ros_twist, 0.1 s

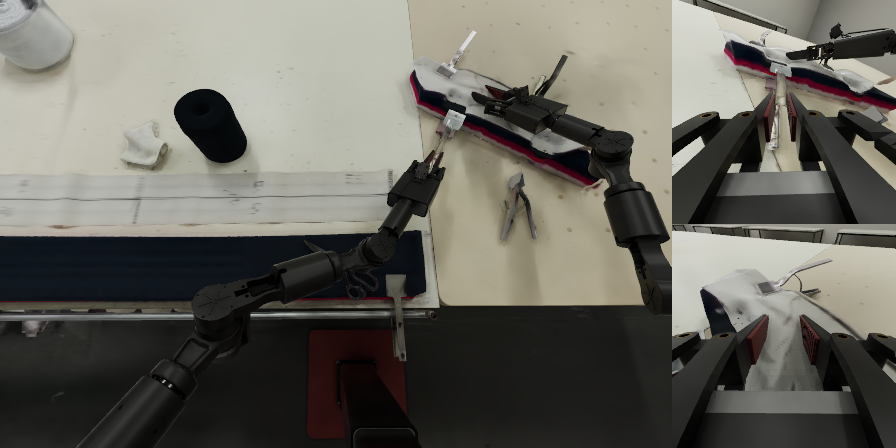R 887 -331 67, 78 43 -46, 48 -88 0, 39. L 671 -166 69, 77 -53 -35, -45 -85 29, 15. Camera 281 125 742, 29 -2 -96, -1 -100 2

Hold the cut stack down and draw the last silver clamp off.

right_twist: {linear: {x: -0.004, y: 0.001, z: -0.001}, angular: {x: 0.00, y: 0.00, z: 0.00}}
right_gripper: {position: 0.040}
left_twist: {linear: {x: -0.064, y: 0.013, z: 0.010}, angular: {x: 0.03, y: -0.03, z: -0.03}}
left_gripper: {position: 0.000}
